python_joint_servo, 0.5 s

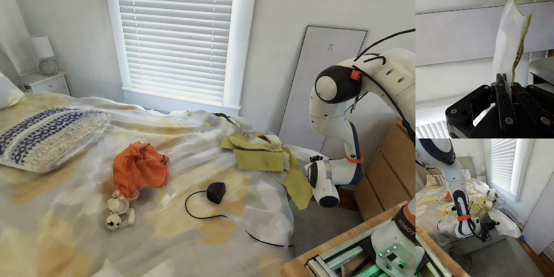R joints 6 65 -12 -128 -145 96 112, 507 -229 5, 77 -61 -17, -6 21 -98, 6. Camera -68 646 712, 75 -35 -56, -40 -91 4
arm.servo_j([0.098, 1.135, -0.209, -2.229, -2.529, 1.681, 1.958])
arm.gripper.move(0.006)

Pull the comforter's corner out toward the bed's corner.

arm.servo_j([0.092, 1.167, -0.230, -2.191, -2.538, 1.683, 1.956])
arm.gripper.move(0.000)
